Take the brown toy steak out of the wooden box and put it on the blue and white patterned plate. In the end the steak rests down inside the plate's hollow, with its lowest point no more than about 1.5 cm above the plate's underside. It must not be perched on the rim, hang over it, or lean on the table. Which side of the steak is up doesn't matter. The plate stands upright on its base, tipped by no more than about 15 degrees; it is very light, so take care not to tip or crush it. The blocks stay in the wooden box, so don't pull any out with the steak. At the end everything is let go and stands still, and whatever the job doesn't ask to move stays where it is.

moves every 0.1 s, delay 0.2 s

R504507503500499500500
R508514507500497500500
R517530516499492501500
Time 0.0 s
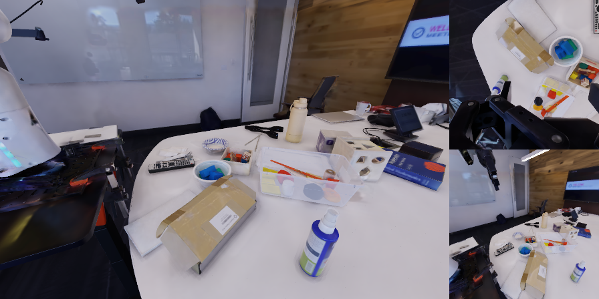C528 R446469379521595477494524597088e322408347

R525543523498488501500
R534559530497481502500
R540569534495476502500
R544576536494471503488
R546578538494468503488
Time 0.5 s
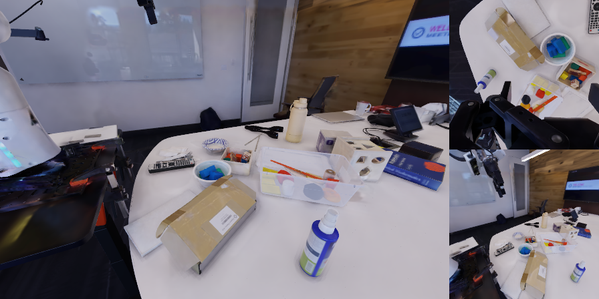C528 R453481386524595480482525595088e330405348

R547579539494465504475
R547579540494463504485
R547579539493462504470
R549578540493461504481
R551578539494461504474
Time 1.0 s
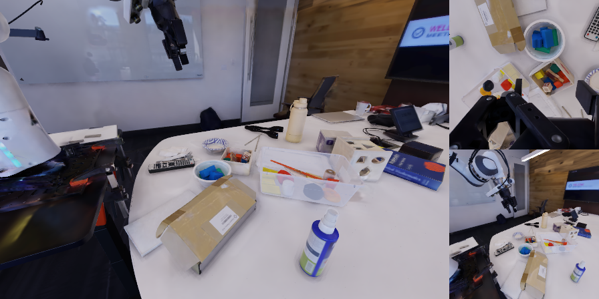C528 R467510400528595484445529578062e356399356

R554580538494462504481
R555582535495464504489
R556584533495466503500
R556586531496469503500
R556588530496471502500
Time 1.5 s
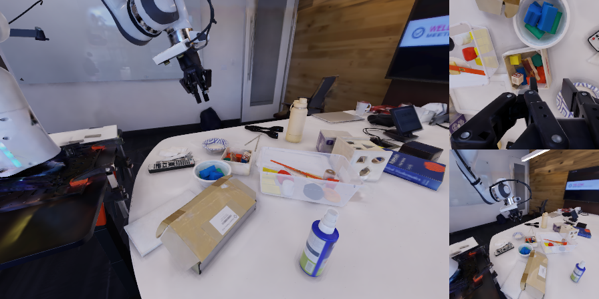C528 R481539414530595491415530542033e388406366

R553585527497478501500
R550583524498483500500
R544572519499490499500
R539562515500493499500
R532545511500496498500
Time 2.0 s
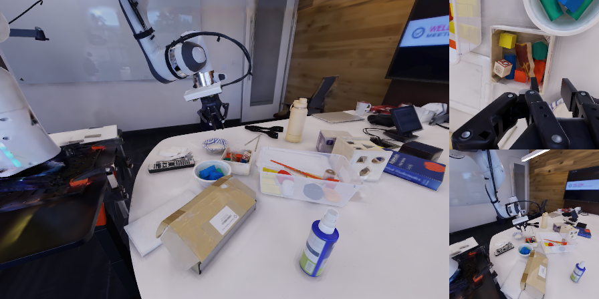C528 R495570422527596496405527515032e415425375

R527532508500497497500
R520517505499497497500
R515507504499498497500
R512500503500498497500
R510497502
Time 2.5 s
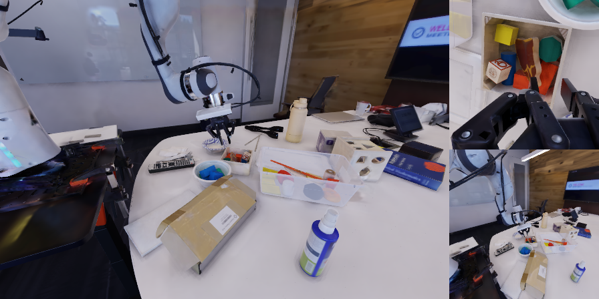C528 R502586425527596497404527512032e425440379

R509497500
R508498500
R506499500
R503500501
hold
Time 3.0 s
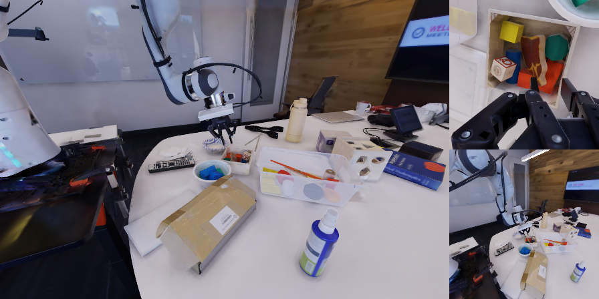C528 R504586425528596497405529510032e425441380

hold
hold
hold
hold
hold
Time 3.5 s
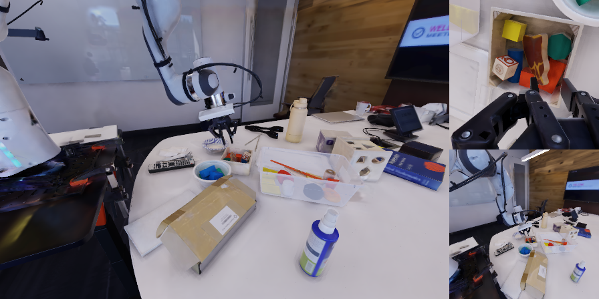C528 R504586426529596497405529510032e426441380

R505506500
R509513500
R510520500
R510525500
R509524500
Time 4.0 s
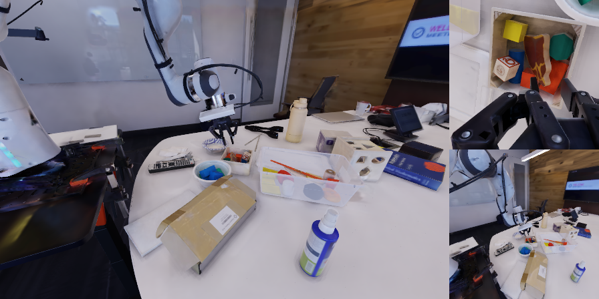C528 R505587425529596497405529510032e426443380

R508521501
R506517502
R504514502
R503512502
R502510501
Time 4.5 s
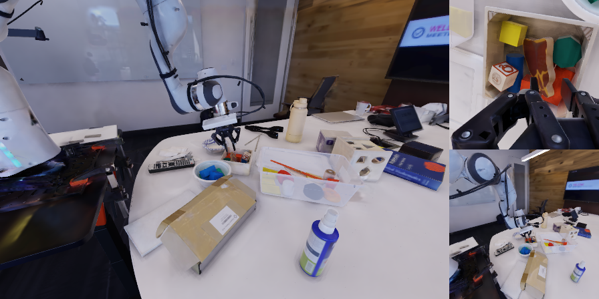C528 R507595425529596497405529511032e429449381

R503509501
R503508501
R504507501
R504507500
R504507500
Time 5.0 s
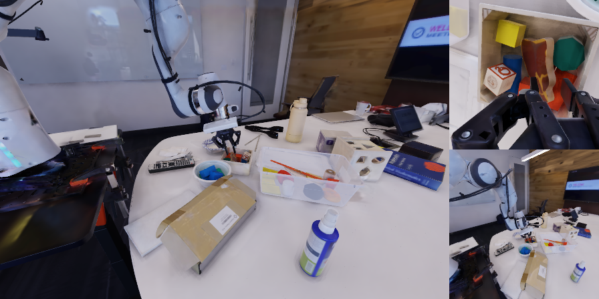C528 R508598425529596497405529510032e430452382

R504507500
R504507500
R504506501
R503504501
R502502501
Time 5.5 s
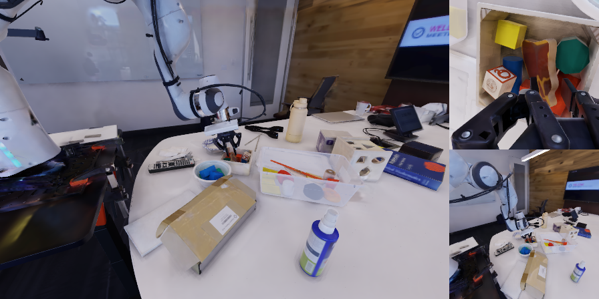C528 R509601425529596497405529510032e431455382

hold
hold
hold
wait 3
R500501500500499501468
R500500500500499501468
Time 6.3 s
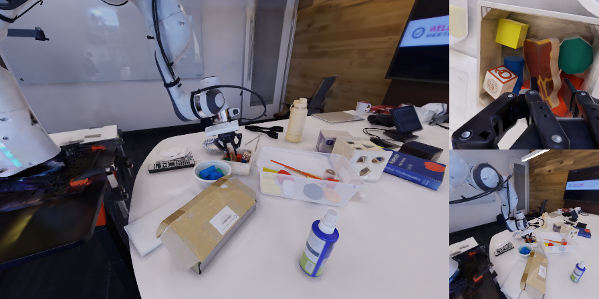C528 R510602425529596497405529510032e431456383

R500500500500499501471
R500500500500499501482
R499500500500500501486
R499500499500500501486
R499500500500500501486
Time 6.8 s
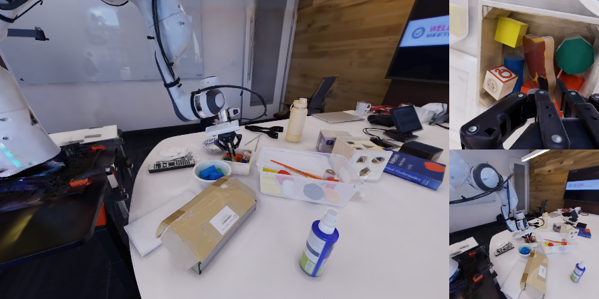C528 R510602425529596497405529510015e431456383

hold
R498493500
R498486500
R497475500
R495464499
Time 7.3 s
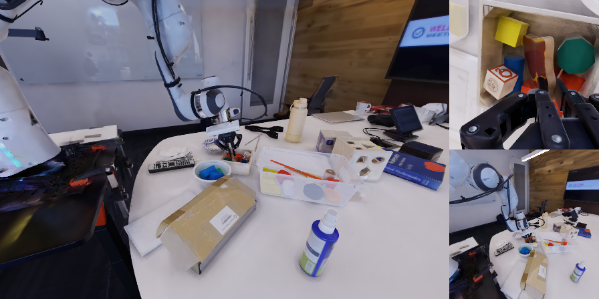C528 R510601425529596498405529509015e431455382

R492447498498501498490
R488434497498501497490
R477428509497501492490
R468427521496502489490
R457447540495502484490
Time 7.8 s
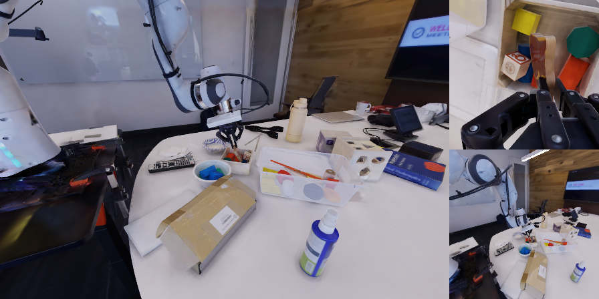C528 R512589428532595500406532509012e428448382

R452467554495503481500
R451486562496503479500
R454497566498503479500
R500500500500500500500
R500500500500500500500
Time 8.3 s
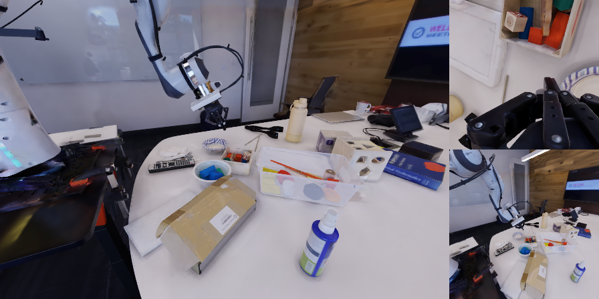C528 R498576447549587496413550506000e413437397

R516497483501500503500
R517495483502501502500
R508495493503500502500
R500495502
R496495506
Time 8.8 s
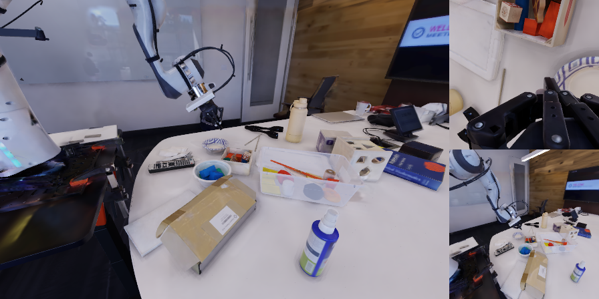C528 R496577449552585493415552505000e409438403

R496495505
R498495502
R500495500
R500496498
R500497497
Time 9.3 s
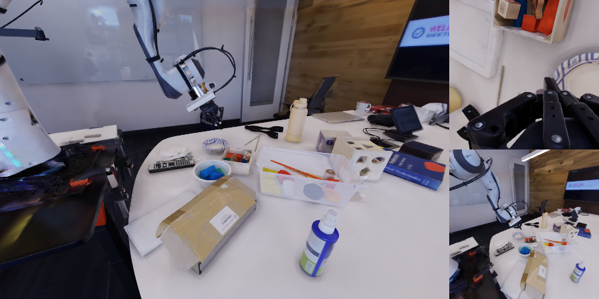C528 R496577451551586496414551506000e409438402

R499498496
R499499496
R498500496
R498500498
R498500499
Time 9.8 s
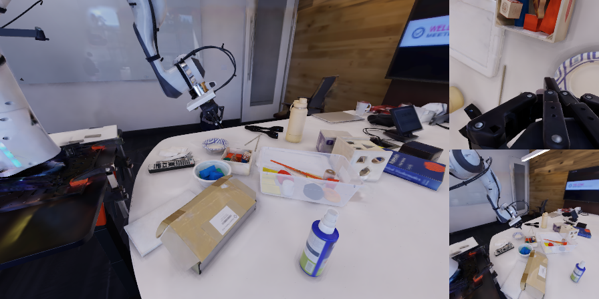C528 R496576451551586496414551506000e409438402

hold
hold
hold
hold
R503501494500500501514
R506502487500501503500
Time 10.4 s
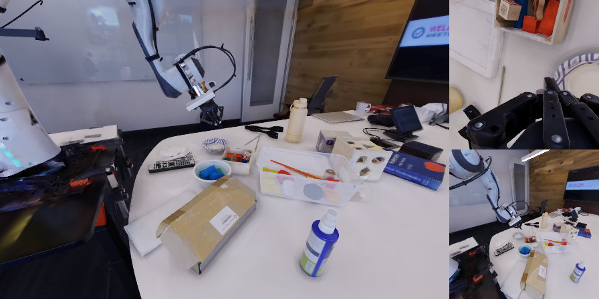C528 R496576450551586496414551506000e409437401

R513505470501501509525
R518507457502502515515
R523511446503502522517
R526514440504502526508
R524518448504501522500
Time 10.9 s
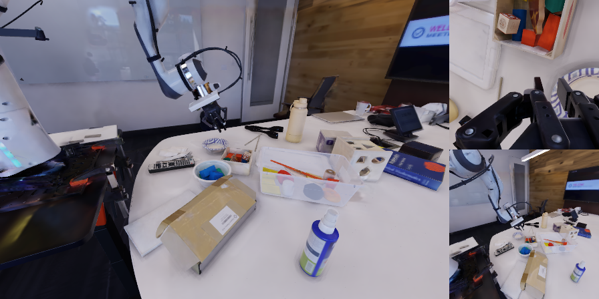C528 R499578442543590495410544507026e414437396

R521522461504501518500
R515526482502501511500
R509530498501501507500
R506525508500501504500
R505518510
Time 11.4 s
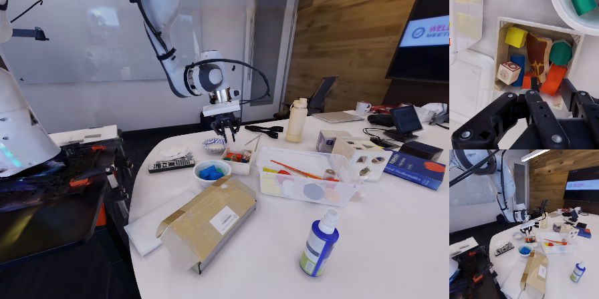C528 R506583422522597497403522510032e427439374

R506511508
R507507505
R506505504
R505505503
R503505502
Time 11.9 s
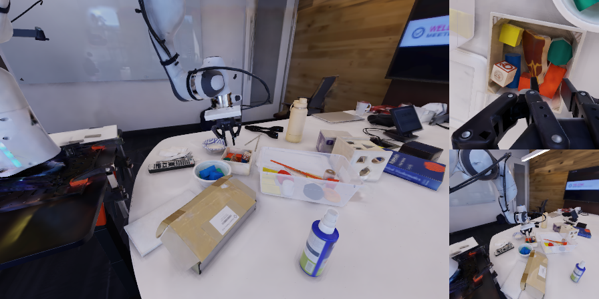C528 R506587424520598498403520510032e429443374

R502504501
R501502500
hold
hold
R499498499
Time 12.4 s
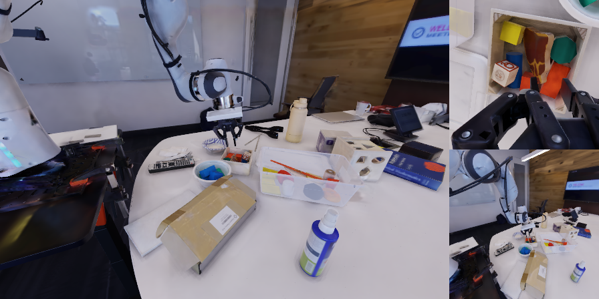C528 R508588425519598497402520510032e430446375

R499498498
R499498498
R498499499
R498499499
R498499500
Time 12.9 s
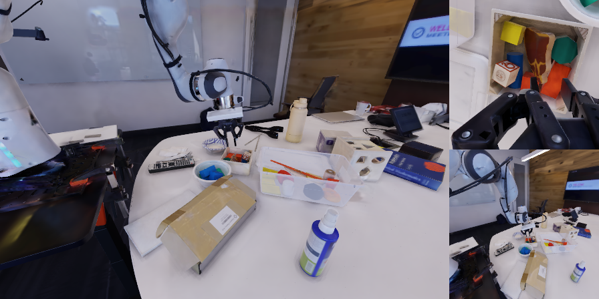C528 R508588425519598497402519511032e430446374

R498499499
R498500490500498501500
R498502481501496503500
R499505471501494504500
R499508465501493506500
R500511472501495504500
R500514482501497503500
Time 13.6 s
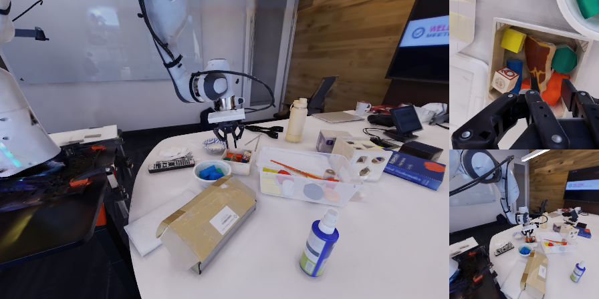C528 R508589420517599498402517506032e431446371

R499516495
R499516503
R501515506
R504513506
R507513505
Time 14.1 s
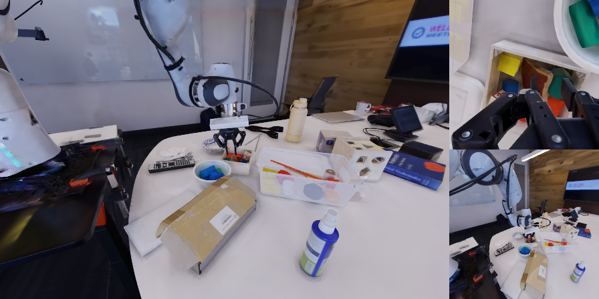C528 R507593412513599498401513503032e433447366

R508513505
R508513505
R508513504
R508513504
R508512504
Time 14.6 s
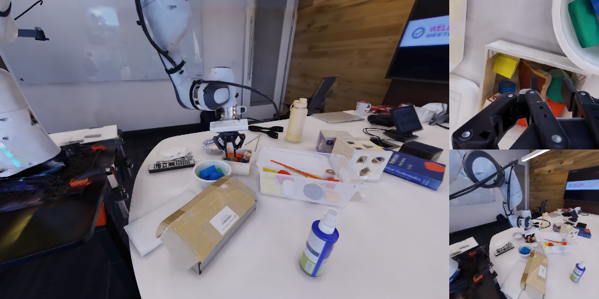C528 R507596413512599499401512503032e434450366

R509512504
R509511504
R509511504
R509510504501500497500
R508509503501500497500
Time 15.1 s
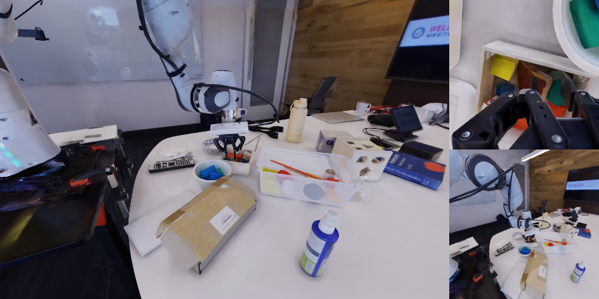C528 R507598413511599499401511504032e434452366

R508507503501500497500
R508506503501499497500
R509506503500499497500
R508506503500499497500
R507506502
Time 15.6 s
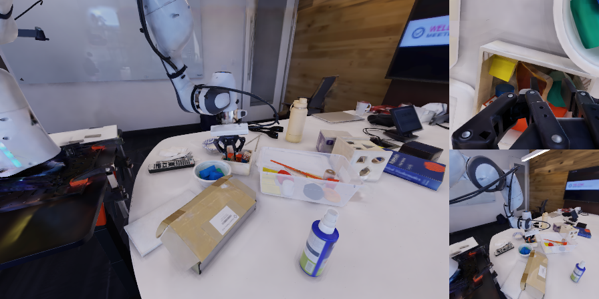C528 R507599413511599499401511504032e435453366

R505504502
R503502501
hold
hold
hold
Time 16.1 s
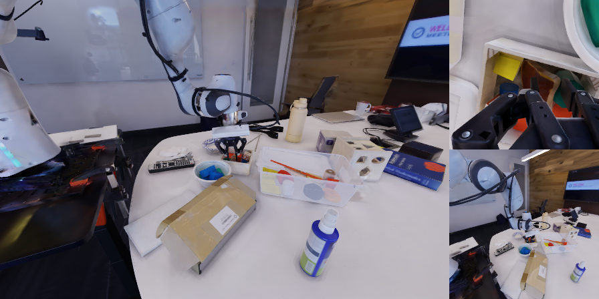C528 R509601414513599499401513503032e435455368

hold
hold
hold
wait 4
R499499499500501500469
R499500499500501500469
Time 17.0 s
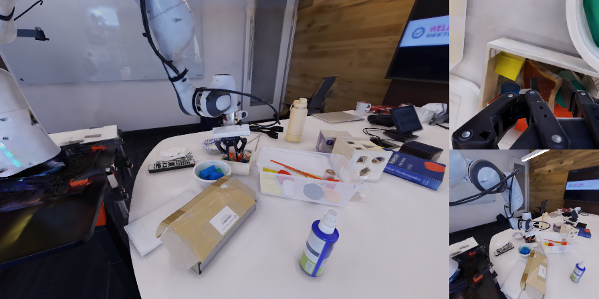C528 R510601414514599499401514502032e435455368

R499500500500500500472
R499500500500500500482
R499500500500500500485
R499500500500500500485
R499500500500500500485
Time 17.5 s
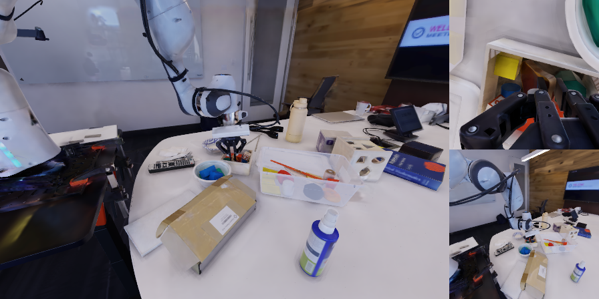C528 R510601414514599499401514503016e435455368

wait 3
R499498500
R499496500
R499493500
R498491500
R498490499
R498489500
R498490500
R499490500
R498492500
R498494500
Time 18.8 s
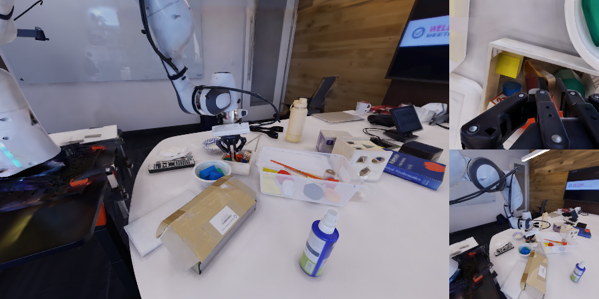C528 R510599414514599499401514503014e435453368

R498495500
R498495500
R499495500
R499495500
R499496500
R498498500
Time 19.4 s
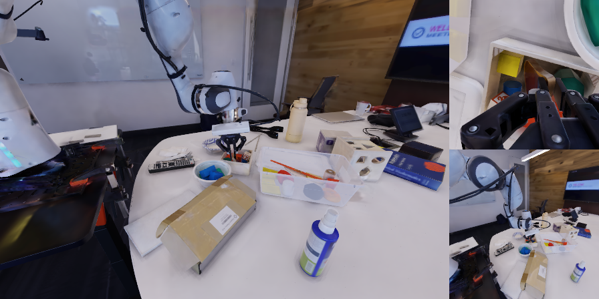C528 R510598414515599499401515503014e434452368

R498500500
hold
hold
hold
hold
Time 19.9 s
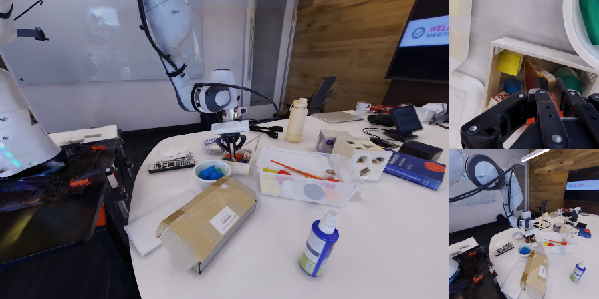C528 R509597414514599499401515503014e434451367

hold
hold
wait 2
R500500501500503503490
R499501501500505506490
R499501502500508509490
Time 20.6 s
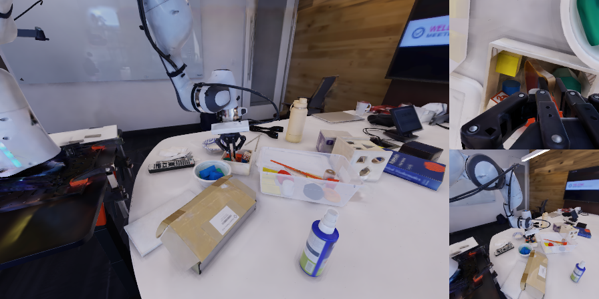C528 R509597413513599499401513504014e434451367

R501502503500510510490
R502504504501510511490
R503508505501510511490
R504511505501508509490
R505513504501506506490
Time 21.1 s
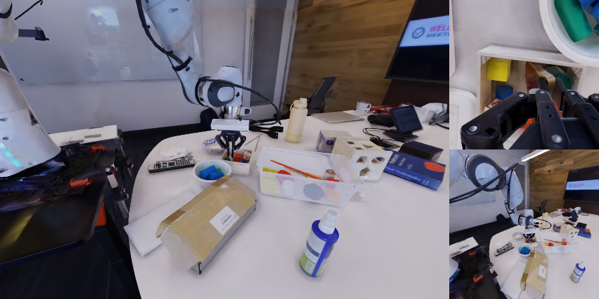C528 R506595413501600497401502516014e435452366

R506513503501503503490
R506511503
R505510502501500501515
R504508502501500501515
R504507502501500500515
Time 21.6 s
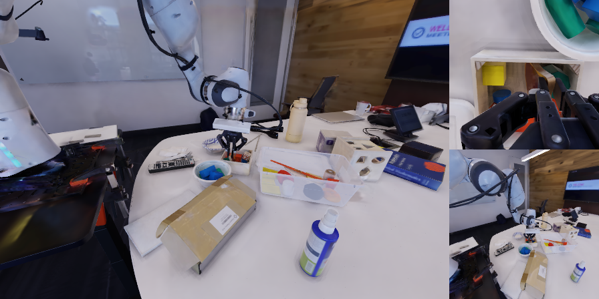C528 R506597414494600497403495523014e436455365

R503505501501499500506
R502503501
R502500500
hold
hold
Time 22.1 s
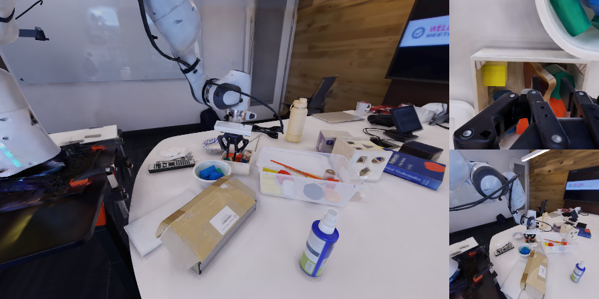C528 R507599415494600498403494522029e436457365

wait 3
R499500500500499498500
R499501500500497496500
R499503501500495494500
R499504501500494491500
R500505499500493490500
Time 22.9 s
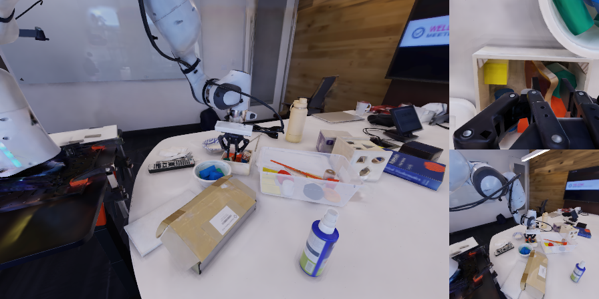C528 R508599415494600499402495521029e437458365

R500505497499493490500
R499503496499494491500
R500501496498496492500
R499498497498497494500
R500497496498499495500
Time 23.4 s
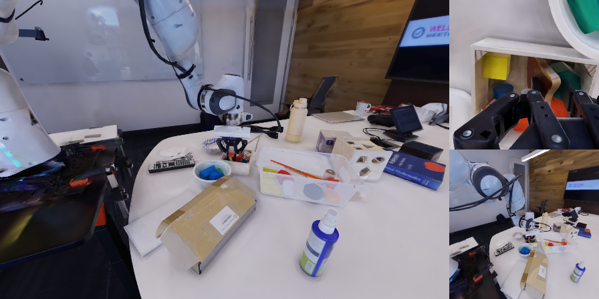C528 R508602416502600501401502514029e437458365

R499497496498499496500
R499497496498500497500
R499497496498500497500
R499497497498500497500
R499498498
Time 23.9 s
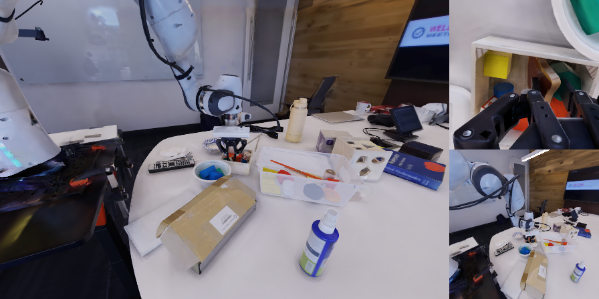C528 R508602416504600501401504512029e436457366

R499498499
hold
hold
hold
hold
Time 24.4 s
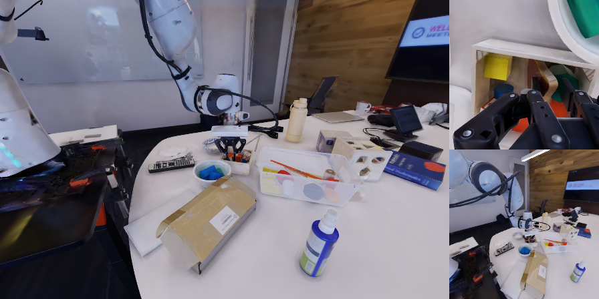C528 R507601415507600499401507512029e436456367

hold
hold
R501501500500500500472
R502501500500500500472
R503501501500500500475
R503501501500500501484
